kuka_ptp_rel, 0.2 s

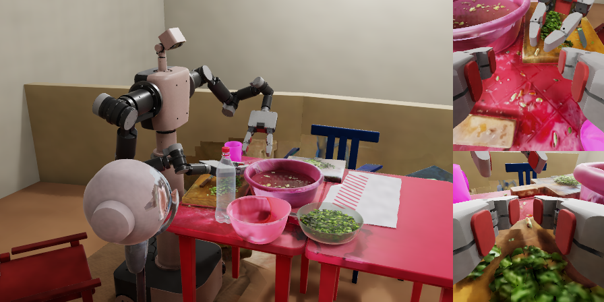R joints -111 107 -132 113 24 -46 128, 387 93 60, 41 88 -25, 90 -43 -1, 27. L joints -116 -57 109 -99 -88 83 55, 409 191 107, 7 -82 -57, -100 -8 -2, 105. Camera 957 -1736 844, -32 88 -34, 94 35 0

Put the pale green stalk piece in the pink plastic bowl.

R: PTP_REL {A1 0.80, A2 -1.22, A3 -0.24, A4 -0.82, A5 0.74, A6 1.26, A7 0.55}
L: GRIP(106.0)
